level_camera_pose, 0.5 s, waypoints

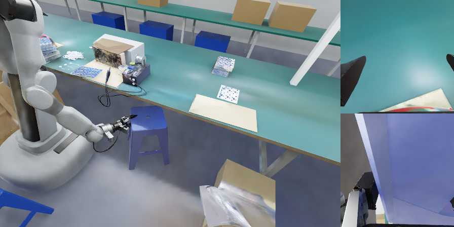R -187 827 784, 77 11 63, -12 99 -3, 66. L -1005 372 1483, 57 56 60, 73 -1 -69, 98. Camera 590, 5 69 72, 100 -8 0
R453707446577511563488599497066 L249593621557556560573499431098

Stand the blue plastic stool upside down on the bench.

R444695444574524562474596494025
